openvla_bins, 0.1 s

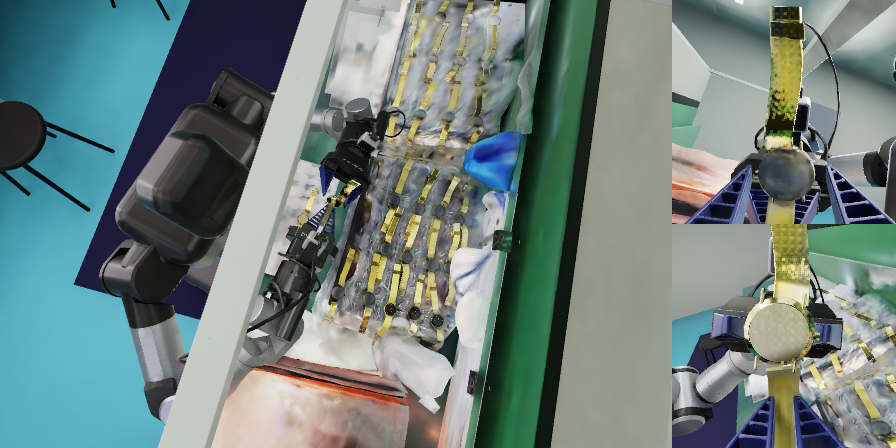R -15 -35 990, 40 -86 31, 88 45 12, 14. L 0 -58 948, -23 71 -66, -84 -49 -23, 53. Camera 1391, 0 -23 -97

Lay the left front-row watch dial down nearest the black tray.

124 133 131 125 127 126 0 134 117 136 128 128 128 131
